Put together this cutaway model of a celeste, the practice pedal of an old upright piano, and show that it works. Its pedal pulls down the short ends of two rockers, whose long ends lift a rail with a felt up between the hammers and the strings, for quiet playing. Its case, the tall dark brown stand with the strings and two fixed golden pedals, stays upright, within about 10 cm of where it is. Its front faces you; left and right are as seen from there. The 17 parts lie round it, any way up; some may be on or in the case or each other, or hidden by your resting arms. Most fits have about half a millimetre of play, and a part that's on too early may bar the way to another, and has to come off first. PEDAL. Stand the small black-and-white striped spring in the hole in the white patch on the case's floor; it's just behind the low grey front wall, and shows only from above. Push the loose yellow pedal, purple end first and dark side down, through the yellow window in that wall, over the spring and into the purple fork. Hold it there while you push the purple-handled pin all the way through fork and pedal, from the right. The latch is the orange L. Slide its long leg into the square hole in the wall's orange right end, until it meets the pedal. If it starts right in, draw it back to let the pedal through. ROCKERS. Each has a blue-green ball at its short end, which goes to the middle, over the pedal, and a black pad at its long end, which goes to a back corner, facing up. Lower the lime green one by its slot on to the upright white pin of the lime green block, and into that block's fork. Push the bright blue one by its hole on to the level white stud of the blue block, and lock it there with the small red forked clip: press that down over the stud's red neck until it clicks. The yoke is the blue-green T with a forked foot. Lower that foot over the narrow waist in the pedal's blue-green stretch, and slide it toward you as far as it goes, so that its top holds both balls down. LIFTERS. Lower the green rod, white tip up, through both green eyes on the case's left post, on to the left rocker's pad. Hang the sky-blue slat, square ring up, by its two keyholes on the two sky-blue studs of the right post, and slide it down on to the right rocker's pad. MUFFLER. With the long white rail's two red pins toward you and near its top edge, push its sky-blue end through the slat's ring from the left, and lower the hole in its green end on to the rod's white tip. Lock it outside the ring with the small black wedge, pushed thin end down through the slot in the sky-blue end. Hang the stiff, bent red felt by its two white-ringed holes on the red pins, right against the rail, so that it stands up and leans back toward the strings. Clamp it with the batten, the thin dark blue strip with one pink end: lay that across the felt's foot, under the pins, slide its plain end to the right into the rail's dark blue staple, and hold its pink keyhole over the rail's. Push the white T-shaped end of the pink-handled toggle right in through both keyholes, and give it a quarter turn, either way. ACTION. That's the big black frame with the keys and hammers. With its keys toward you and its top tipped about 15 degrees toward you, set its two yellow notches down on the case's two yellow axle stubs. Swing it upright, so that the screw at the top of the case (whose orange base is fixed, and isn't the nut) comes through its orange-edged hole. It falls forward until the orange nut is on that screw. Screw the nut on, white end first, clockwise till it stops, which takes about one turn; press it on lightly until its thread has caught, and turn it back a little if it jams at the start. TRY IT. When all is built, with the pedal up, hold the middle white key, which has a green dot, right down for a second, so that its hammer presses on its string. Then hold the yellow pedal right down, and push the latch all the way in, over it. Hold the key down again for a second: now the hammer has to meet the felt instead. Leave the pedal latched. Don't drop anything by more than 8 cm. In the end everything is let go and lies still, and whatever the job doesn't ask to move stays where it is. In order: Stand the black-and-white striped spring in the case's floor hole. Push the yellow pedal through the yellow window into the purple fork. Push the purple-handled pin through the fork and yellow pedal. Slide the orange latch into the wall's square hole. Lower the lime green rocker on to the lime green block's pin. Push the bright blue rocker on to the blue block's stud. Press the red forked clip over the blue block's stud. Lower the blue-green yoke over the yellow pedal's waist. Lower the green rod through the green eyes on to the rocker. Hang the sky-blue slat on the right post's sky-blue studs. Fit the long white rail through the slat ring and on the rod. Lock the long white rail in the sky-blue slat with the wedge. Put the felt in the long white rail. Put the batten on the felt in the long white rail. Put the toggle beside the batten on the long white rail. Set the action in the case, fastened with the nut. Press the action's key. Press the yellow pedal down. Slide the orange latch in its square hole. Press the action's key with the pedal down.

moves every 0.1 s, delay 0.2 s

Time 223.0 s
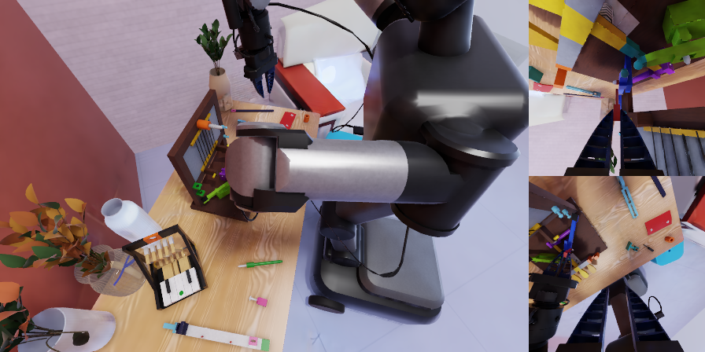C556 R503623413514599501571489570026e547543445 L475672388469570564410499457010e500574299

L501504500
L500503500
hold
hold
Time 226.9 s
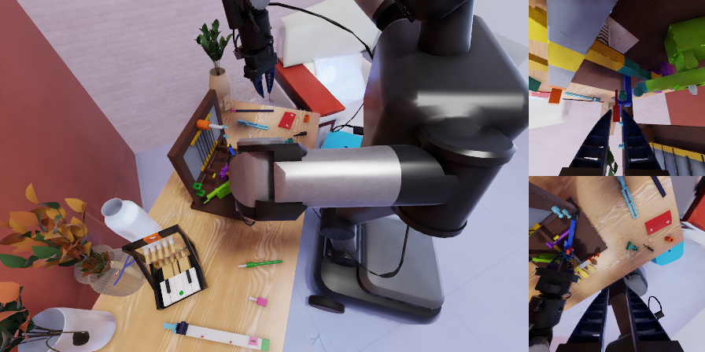C556 R503623413514599501571489570026e547543445 L474679388469570564409499458017e500580298

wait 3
L502496496
L504491492
L503489491
L502490491
L503491490
L503490490
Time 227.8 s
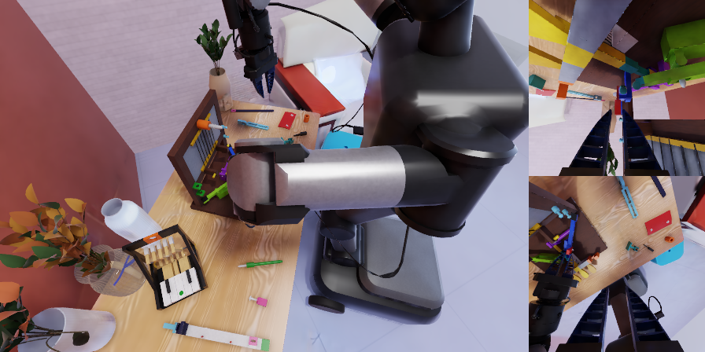C556 R503623413514599501571489570026e547543445 L476676385470570565409500458017e500578295

L503490490
L503490491
L501494494
L500498498
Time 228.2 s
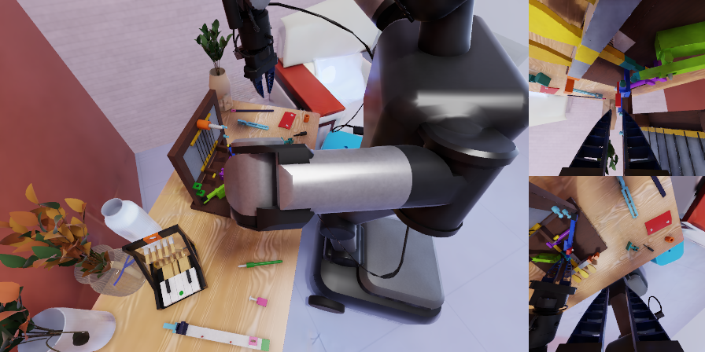C556 R503623413514599501571489570026e547543445 L478672381470570565409500458017e500574292

hold
hold
L499500500500499499500e500499501
L500500500501499497500e500499499
L503500501502499495500e500501497
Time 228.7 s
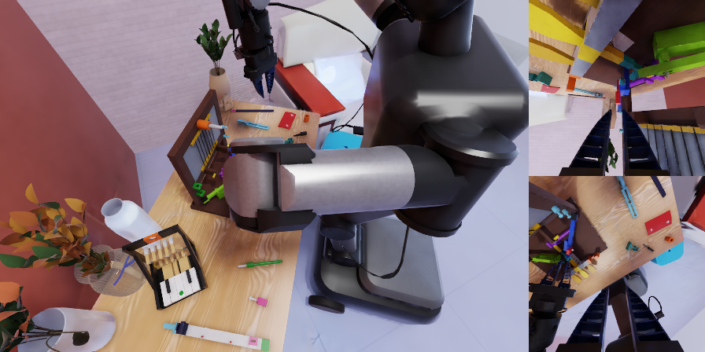C556 R503623413514599501571489570026e547543445 L478671380470570565409500458017e500573290

L503499501503499494500e500502494
L504498502505498491500e501504492
L505498501505497489500e501504490
L506499498505497488500e501505488
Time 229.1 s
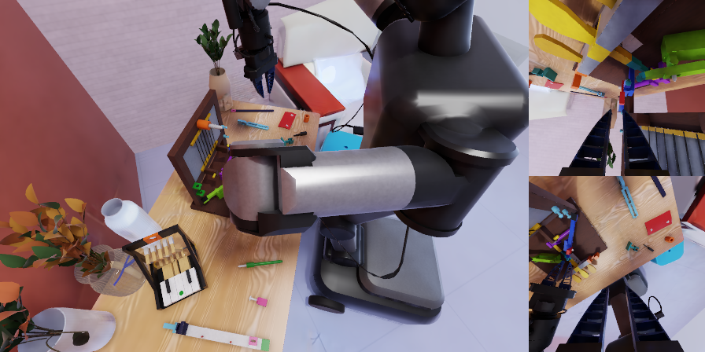C556 R503623413514599501571489570026e547543445 L480671381474570566410506457017e500573289

L507500496504497486500e502506487
L506502492503497485500e502506486
L506503489502496484500e502506485
L506506483500496484500e503505485
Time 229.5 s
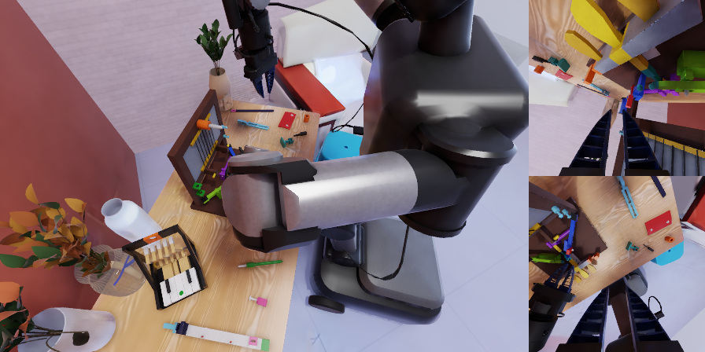C556 R503623413514599501571489570026e547543445 L483670380484570570414525456017e500575285

L506507478498494483500e504505484
L504510473496493482500e504505483
L503513467493494483500e505507481
L501515461491492484500e506507481
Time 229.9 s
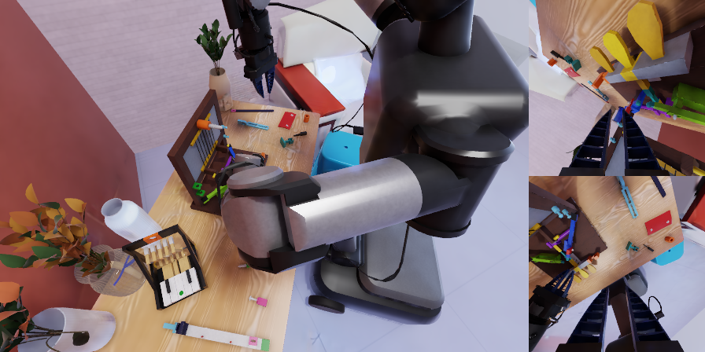C556 R503623413514599501571489570026e547543445 L487673372499572569428548449017e502577278

L501516456489491485500e506505481
L500518451487490485500e507505482
L498518447485488486500e507504483
L497518443483486487500e507503483
